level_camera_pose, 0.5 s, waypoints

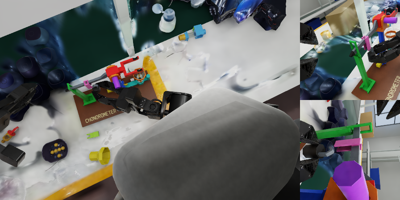R -213 756 200, -90 19 38, 40 7 91, 28. L -368 603 158, 33 60 73, -51 76 -40, 26. Camera 873, 0 98 20, 100 0 0
R447689300410519538540507591028 L408651290533560573449576460026

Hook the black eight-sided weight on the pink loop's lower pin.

R447687300410518539541507591000 L408651290532560573449576460027
